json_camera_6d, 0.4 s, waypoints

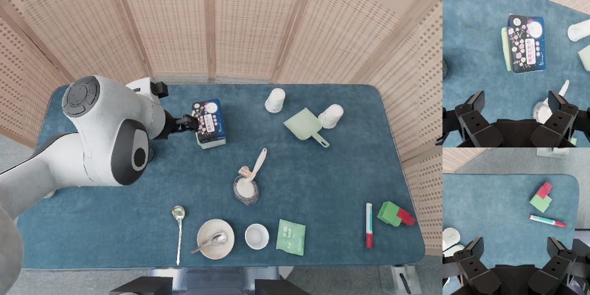R 546 32 575, -1 37 93, 2 93 -36, 85. L -115 -42 664, 29 10 95, 94 -21 -26, 85. Camera 856, 1 -36 -93
{"right": {"position": [0.546, 0.032, 0.575], "rotation": [1.000, -0.018, 0.016, 0.023, 0.931, -0.365], "gripper": 0.085}, "left": {"position": [-0.115, -0.042, 0.664], "rotation": [-0.168, -0.973, 0.158, 0.944, -0.205, -0.260], "gripper": 0.085}}

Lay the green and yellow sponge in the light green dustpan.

{"right": {"position": [0.546, 0.032, 0.575], "rotation": [1.000, -0.018, 0.017, 0.023, 0.933, -0.359], "gripper": 0.085}, "left": {"position": [-0.245, -0.086, 0.690], "rotation": [-0.710, -0.565, 0.421, 0.592, -0.802, -0.079], "gripper": 0.085}}
